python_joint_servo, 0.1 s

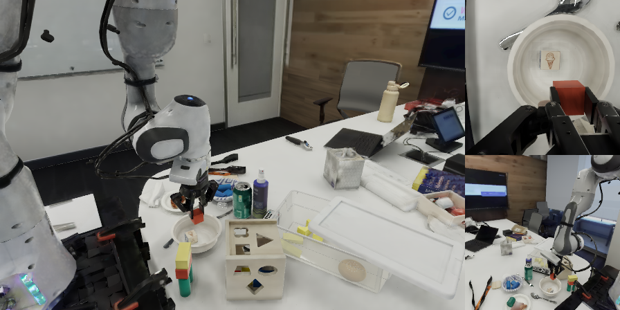R joints -5 26 17 -156 12 183 86, 378 106 132, 3 15 -99, 100 3 4, 29. Camera 131 -511 636, 46 77 -44, 86 -52 -1
arm.servo_j([-0.086, 0.451, 0.298, -2.716, 0.210, 3.199, 1.498])
arm.gripper.move(0.029)

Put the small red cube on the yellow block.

arm.servo_j([-0.331, 0.256, 0.471, -2.818, 0.159, 3.044, 1.317])
arm.gripper.move(0.000)
